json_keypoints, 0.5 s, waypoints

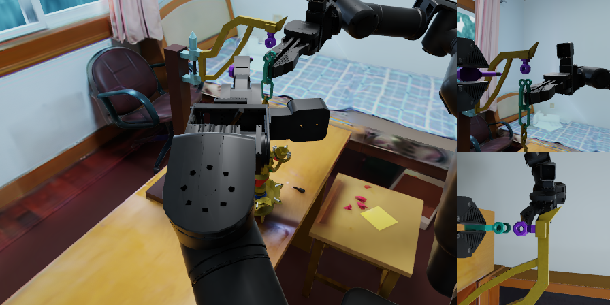R 442 -26 465, 0 98 -18, 100 0 1, 8. L 430 121 516, 51 -86 -1, -2 0 -100, 19. Camera 149 592 760, 43 -66 -61, -84 -55 0
{"right": {"points": [441.2, -144.1, 486.9, 427.6, -26.1, 464.9, 455.6, -26.1, 465.3]}, "left": {"points": [368.3, 224.2, 517.1, 429.1, 121.0, 496.5, 430.1, 121.2, 535.6]}}

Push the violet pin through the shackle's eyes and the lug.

{"right": {"points": [441.3, -144.2, 487.1, 431.7, -26.2, 465.0, 451.7, -26.2, 465.3]}, "left": {"points": [366.0, 199.8, 523.8, 427.0, 96.5, 513.9, 426.9, 96.5, 533.9]}}
